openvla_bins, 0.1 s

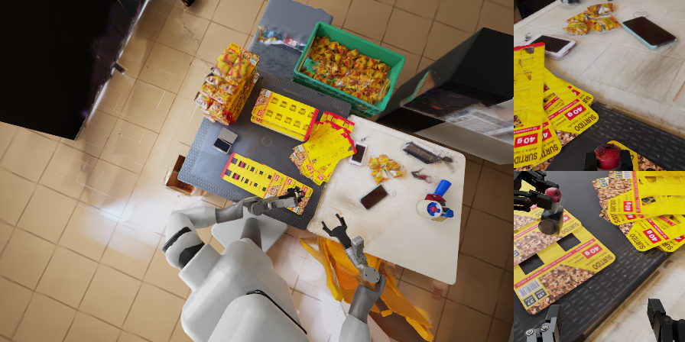R 364 240 846, -42 -77 48, 89 -46 4, 72. L 227 116 862, 92 -21 33, 23 97 -5, 19. Camera 983, 0 -9 -100

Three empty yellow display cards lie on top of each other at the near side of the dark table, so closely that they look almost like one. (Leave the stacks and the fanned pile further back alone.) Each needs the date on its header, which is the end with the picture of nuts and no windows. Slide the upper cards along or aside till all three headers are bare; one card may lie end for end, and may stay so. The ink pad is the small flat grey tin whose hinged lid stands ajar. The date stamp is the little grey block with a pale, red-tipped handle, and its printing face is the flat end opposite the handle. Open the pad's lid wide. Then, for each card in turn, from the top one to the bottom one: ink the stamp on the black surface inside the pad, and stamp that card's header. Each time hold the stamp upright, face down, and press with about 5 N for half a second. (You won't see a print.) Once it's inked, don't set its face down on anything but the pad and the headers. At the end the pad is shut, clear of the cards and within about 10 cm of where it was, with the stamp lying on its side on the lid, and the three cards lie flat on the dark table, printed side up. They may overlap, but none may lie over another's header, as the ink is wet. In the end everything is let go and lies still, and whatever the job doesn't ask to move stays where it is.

128 128 128 128 128 128 255 125 122 126 130 124 130 0
